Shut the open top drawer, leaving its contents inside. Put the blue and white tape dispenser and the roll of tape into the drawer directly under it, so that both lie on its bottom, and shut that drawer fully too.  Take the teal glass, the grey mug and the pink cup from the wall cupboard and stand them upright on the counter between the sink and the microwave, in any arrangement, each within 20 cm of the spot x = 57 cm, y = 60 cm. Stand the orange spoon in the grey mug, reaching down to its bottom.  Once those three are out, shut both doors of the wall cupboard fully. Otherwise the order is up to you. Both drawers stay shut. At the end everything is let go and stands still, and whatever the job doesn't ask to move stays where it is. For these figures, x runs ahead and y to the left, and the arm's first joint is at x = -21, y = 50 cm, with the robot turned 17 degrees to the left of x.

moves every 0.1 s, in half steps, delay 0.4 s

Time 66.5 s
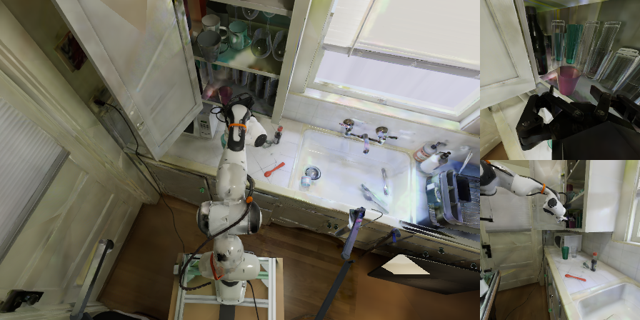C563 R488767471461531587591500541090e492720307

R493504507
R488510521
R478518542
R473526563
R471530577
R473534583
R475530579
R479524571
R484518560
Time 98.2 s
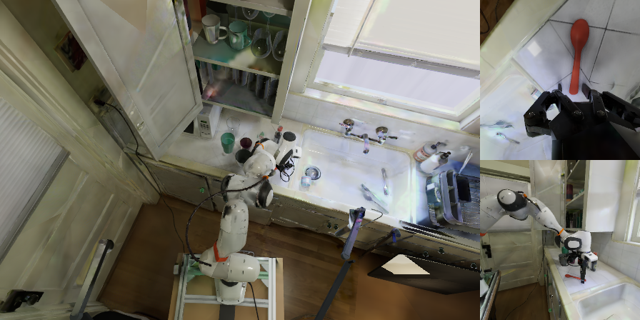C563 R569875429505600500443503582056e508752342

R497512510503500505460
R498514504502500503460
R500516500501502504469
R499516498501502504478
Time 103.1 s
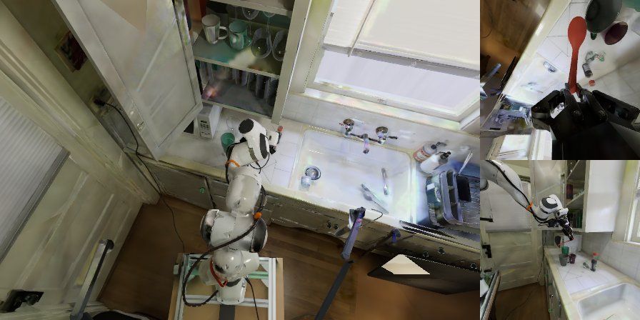C563 R544800422546586523459498591023e496716294

R425600563521494439490
R430614574519492437490
R442612568515494448490
R456606558511496460490
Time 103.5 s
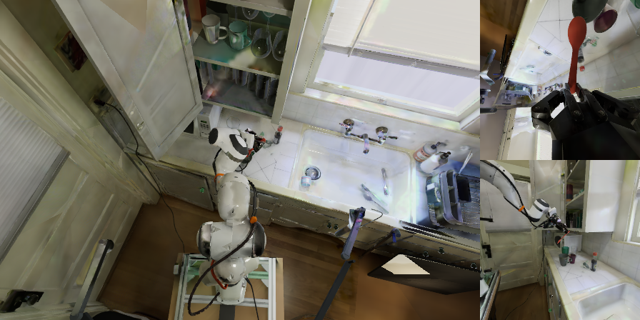C563 R529793425568564535458494591023e493715290

R475596545505498477490
R490588531502500486490
R499588520500500493490
R501594512
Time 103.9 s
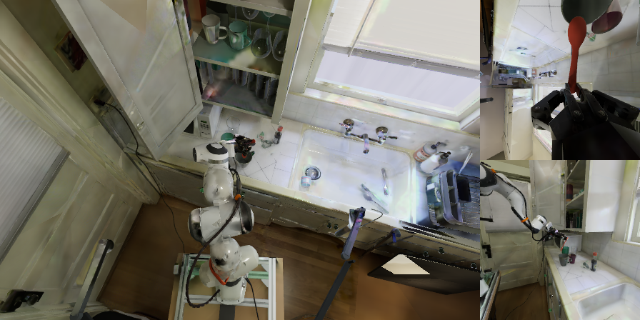C563 R519809433582538544453498588023e484719305

R499592508
R499588508
R497572510
R497556510
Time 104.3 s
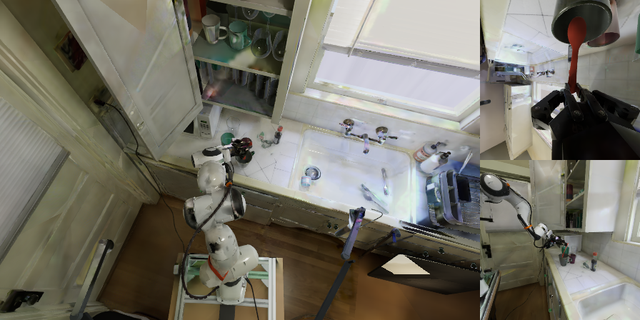C563 R517823436584530545453499588023e478726317

R497536510
R496522508
R495516506497500502523
R496514505497500502523
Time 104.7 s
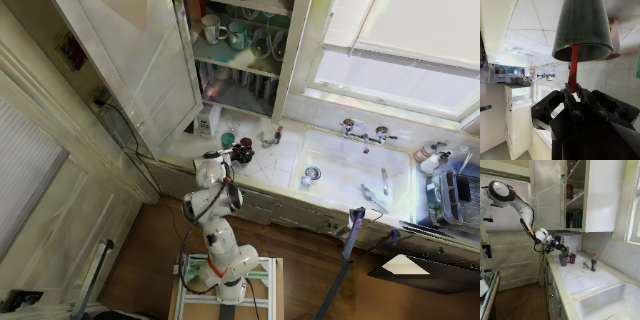C563 R517834436584529545453500588023e476730323

R498514504497500502523
R501514502497500502514
R500512500
R500510500
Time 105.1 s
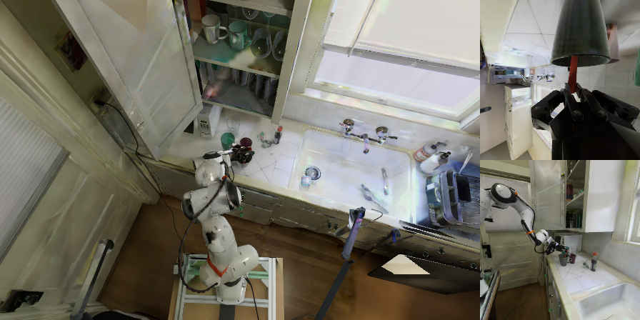C563 R517836437584529545453499588027e475732325

R500510500
R500510500
R500508500
R500506500
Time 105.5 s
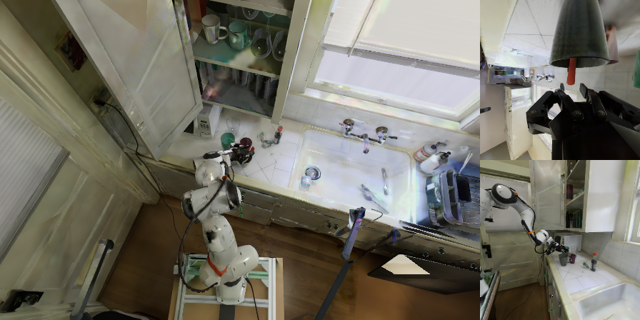C563 R517837437584529545453499588046e475733325

R498504501
hold
hold
hold
hold
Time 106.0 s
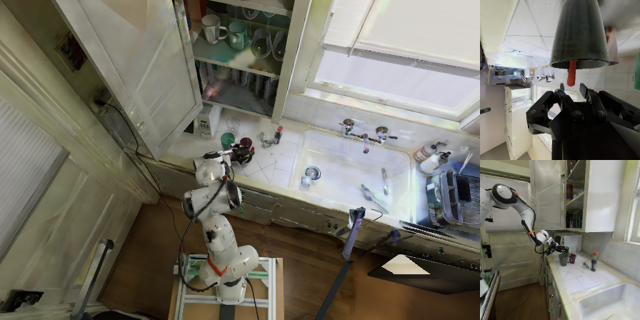C563 R517838437584530545453500588046e475733326

hold
R483494490
R466488480
R431480465
R404468450499500498500
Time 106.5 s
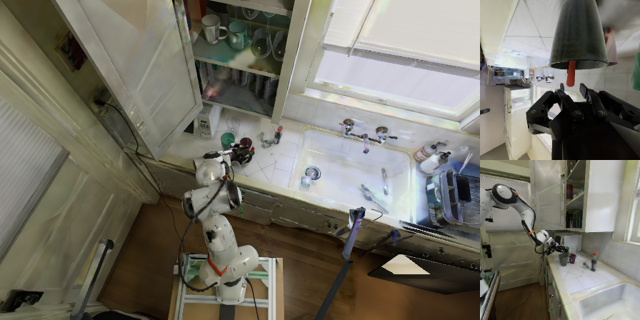C563 R517838438584530545453500588046e475733326

R372460441502496496491
R352460433501492494492
R344462429501490494488
R344466429501488494494
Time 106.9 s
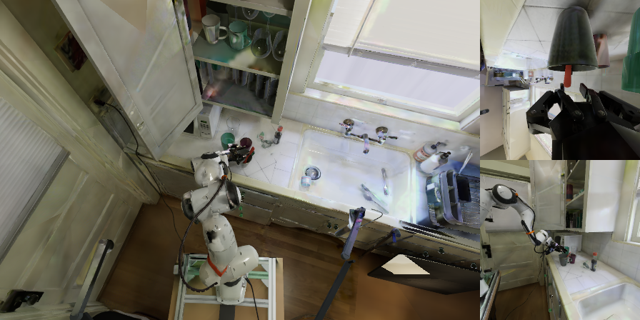C563 R511839437583532546451500587046e474732325

R349466433501488494489
R353466435501490494494
R356466438503490493490
R354466442504490495494
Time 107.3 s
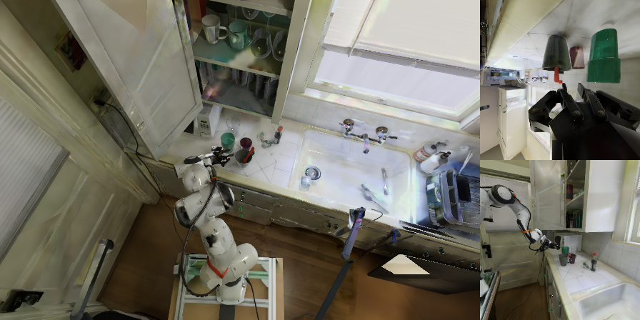C563 R486836432579532552446499584033e468731320

R351464446504490495490
R351466449503490493494
R351464451503490493490
R349466453503492493495
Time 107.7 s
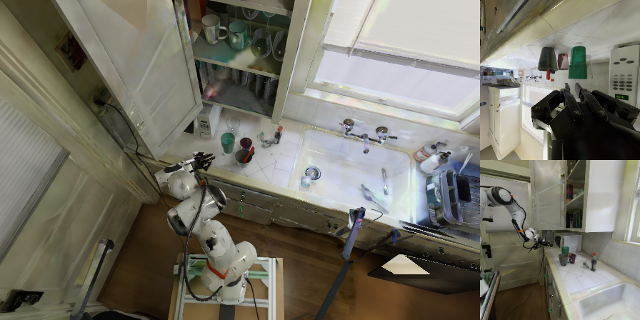C563 R460834424575532559438500579021e462730316

R349460453503492493492
R351456451503492493500
R358440451503494493493
R362428451504494495500
